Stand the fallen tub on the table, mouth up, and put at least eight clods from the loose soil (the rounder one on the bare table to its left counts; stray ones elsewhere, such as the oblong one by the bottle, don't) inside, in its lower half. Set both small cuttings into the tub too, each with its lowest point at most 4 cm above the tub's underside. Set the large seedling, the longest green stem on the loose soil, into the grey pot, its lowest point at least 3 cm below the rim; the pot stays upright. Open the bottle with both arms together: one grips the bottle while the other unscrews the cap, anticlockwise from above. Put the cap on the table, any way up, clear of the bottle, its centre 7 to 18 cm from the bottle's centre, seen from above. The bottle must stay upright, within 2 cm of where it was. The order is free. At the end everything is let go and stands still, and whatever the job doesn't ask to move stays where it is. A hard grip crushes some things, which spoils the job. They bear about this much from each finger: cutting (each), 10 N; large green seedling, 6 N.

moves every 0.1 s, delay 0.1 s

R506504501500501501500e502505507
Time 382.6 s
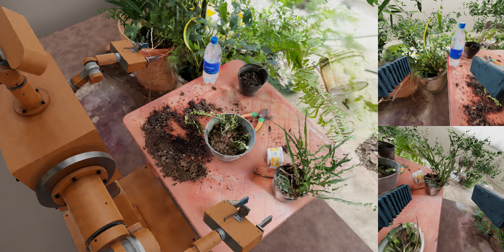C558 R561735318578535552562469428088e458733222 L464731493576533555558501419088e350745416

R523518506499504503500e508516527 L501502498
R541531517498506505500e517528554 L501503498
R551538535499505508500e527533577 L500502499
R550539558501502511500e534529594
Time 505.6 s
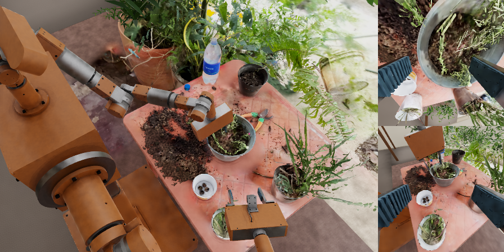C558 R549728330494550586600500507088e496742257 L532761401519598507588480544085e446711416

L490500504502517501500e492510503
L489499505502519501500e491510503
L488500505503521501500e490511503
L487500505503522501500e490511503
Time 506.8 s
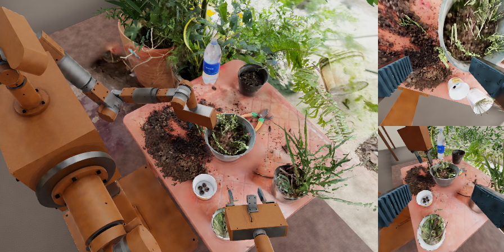C558 R549728330494550586600500507088e496742257 L516760408520598503587484453085e434724420

L484499506503519501500e489509502
L486499506503518500500e489508502
L487500506503516500500e490508502
L488500505502514500500e491507502
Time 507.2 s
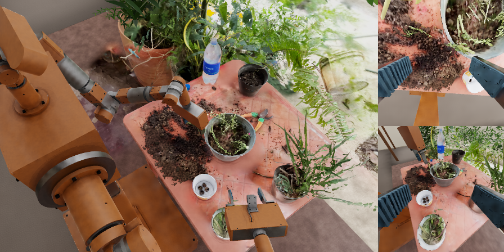C558 R549728330494550586600500507088e496742257 L510759411520598502570487430085e429727420

L489499504502512500500e492506501
L491499503502509500500e494504501
L494500502501507500500e496503501
L497500502500504500500e497502501
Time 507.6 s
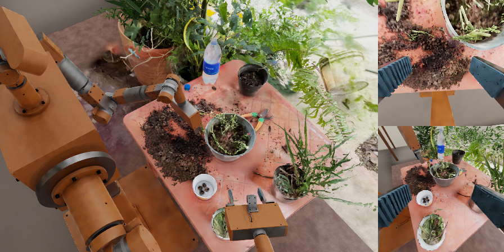C558 R549728330494550586600500507088e496742257 L506759412520598502557489418085e426729421

Le499501500
hold
hold
hold
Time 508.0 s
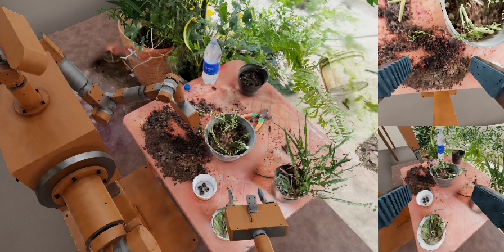C558 R549728330494550586600500507088e496742257 L505759413521598501556489418085e424731423

hold
L491506518502500501500e492505506
L471519557505500503500e474515520
L453526585507499505500e461520530
L456520571506499505500e466515525
L479509532503499502500e484507511
